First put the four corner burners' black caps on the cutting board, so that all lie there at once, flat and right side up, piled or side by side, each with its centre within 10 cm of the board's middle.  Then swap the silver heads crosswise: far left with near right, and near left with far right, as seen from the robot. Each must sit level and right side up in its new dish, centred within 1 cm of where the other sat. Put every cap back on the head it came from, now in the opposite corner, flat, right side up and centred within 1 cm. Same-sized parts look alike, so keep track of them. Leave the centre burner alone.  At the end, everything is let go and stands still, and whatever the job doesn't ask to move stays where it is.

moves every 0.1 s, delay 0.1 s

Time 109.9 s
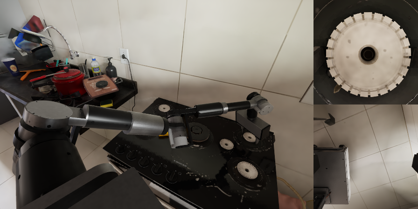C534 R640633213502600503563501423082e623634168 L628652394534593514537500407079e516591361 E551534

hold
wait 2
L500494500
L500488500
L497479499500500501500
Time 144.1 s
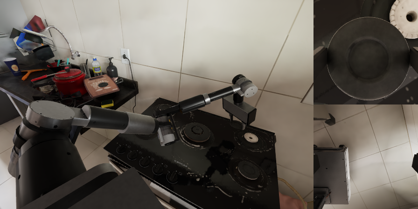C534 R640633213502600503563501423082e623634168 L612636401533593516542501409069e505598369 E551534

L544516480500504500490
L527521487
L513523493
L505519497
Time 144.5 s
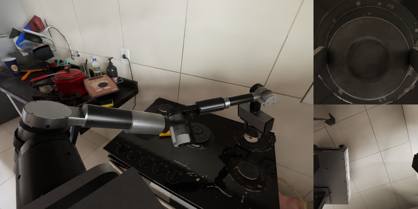C534 R640633213502600503563501423082e623634168 L628644394535593514537500407069e517588360 E551534

L500514499
L500509500
L500508500
L500504500500500500514
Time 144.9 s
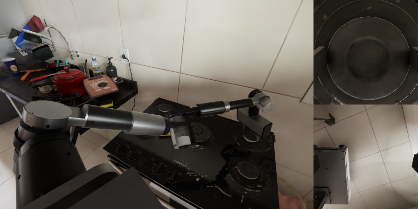C534 R640633213502600503563501423082e623634168 L628649395534593514537501407069e517589359 E551534

L500502500500500500514
L500501500500500500505
hold
hold
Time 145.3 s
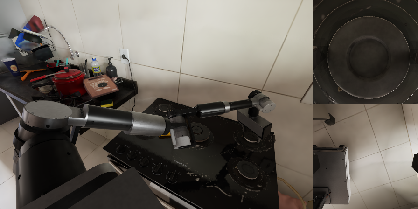C534 R640633213502600503563501423082e623634168 L628650394534593514537501407082e517590359 E551534

hold
L500494500
L500489500
L497480501
L495472503
L481471510500499500500
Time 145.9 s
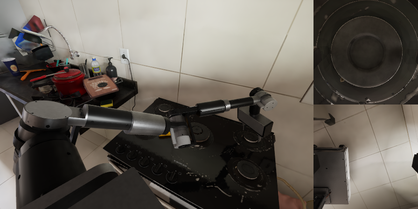C534 R640633213502600503563501423082e623634168 L627645394534593514537501407082e516590360 E551534

L467474515499498500500
L453482522499497500500
L443488526500496501500
L439491528500495501500
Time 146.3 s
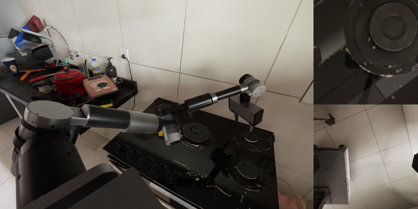C534 R640633213502600503563501423082e623634168 L612634401533593515540501408082e507596369 E551534

L440491528499495500500
L439491528499495501500
L439491528499494501500
L440491527499494501500
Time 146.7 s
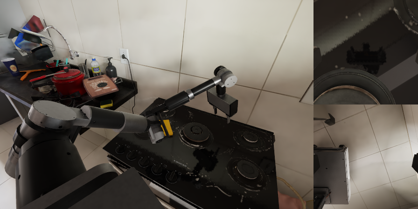C534 R640633213502600503563501423082e623634168 L587630412530594516546500411082e490605379 E551534

L439491528499493501500e459507520
L440491528499493501500e459505518
L439491528499493501500
L439490527499492501500
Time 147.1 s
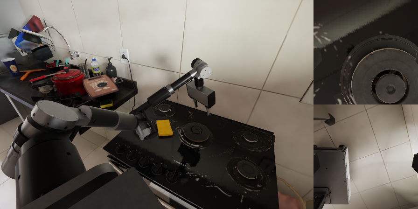C534 R640633213502600503563501423082e623634168 L561626424527595517554499416082e474608386 E551534

L438490527499492501500
L439490527499492501500
L439490528499492502500
L439490528499492502500
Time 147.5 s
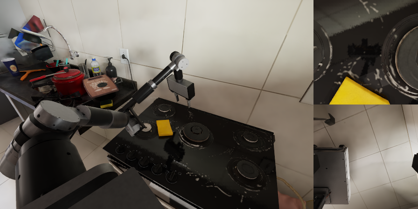C534 R640633213502600503563501423082e623634168 L536622435523596518564499423082e459609391 E551534

L439490527498492501500
L439490526498492501500
L439489527499492502500
L439490527499492502500
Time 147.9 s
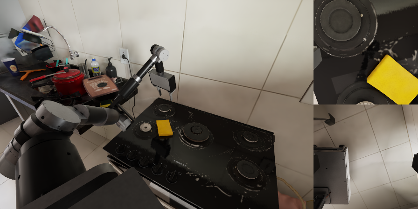C534 R640633213502600503563501423082e623634168 L511618446519596518572498430082e445607394 E551534

L439489526499491501500
L438490526499492501500
L438490527499492501500
L439491526499492502500
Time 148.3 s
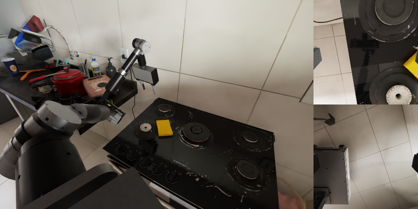C534 R640633213502600503563501423082e623634168 L485614457516597518579499439082e431603396 E551534

L439491526499493502500
L438491526499493501500
L438491526499493501500
L438493526499493501500
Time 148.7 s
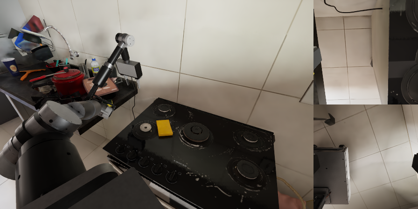C534 R640633213502600503563501423082e623634168 L459611468511598518585500447082e419597397 E551534

L438493526499493501500
L438494526499494501500
L438495525499495501500
L438497525499495501500
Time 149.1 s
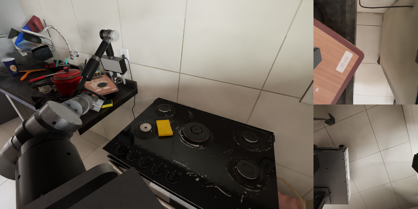C534 R640633213502600503563501423082e623634168 L434609480508598517589500454082e409587398 E551534

L438499525499496501500
L447502521499497501500
L454504518499497500500
L470509512
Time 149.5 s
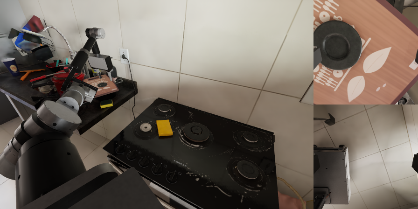C534 R640633213502600503563501423082e623634168 L410610490506598516591501459082e403576398 E551534

L483513506
L493514502
L498512500
L500506500
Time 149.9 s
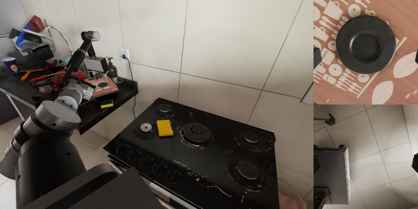C534 R640633213502600503563501423082e623634168 L403615492507598516592500460082e401574398 E551534

hold
hold
hold
L499506502
L498511504
